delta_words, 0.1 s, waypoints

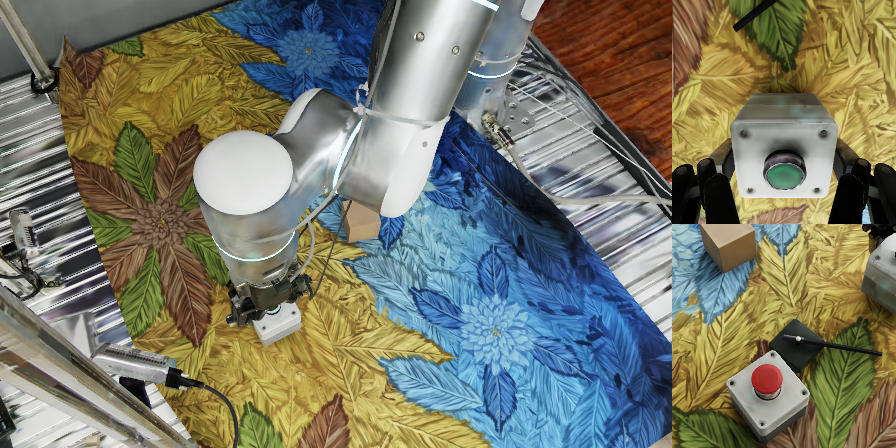R -73 915 306, 0 100 0, 87 0 49, 74. Camera 987, 3 89 45, 100 -4 0

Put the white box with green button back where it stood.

R left 5 down 13 away 19 tipaway 0 close 40
